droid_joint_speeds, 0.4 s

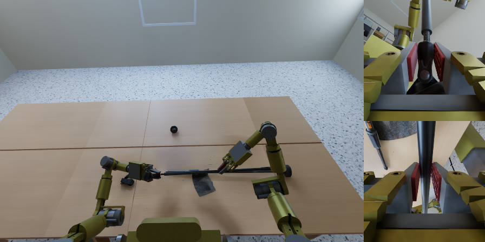R joints -33 80 -107 88 80 -124 -38, 439 -244 292, -22 59 -77, -97 -16 15, 16. L joints -122 -95 89 -70 -110 107 -61, 390 110 349, -39 -85 34, 71 -4 70, 21. Camera -71 -44 1213, 70 2 -71, -1 -100 -3

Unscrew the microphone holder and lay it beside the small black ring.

[0.00, 0.00, 0.00, -0.01, 0.00, 0.00, 0.00, 1.00, 0.14, 0.08, -0.04, -0.17, -0.14, -0.06, -0.19, 1.00]
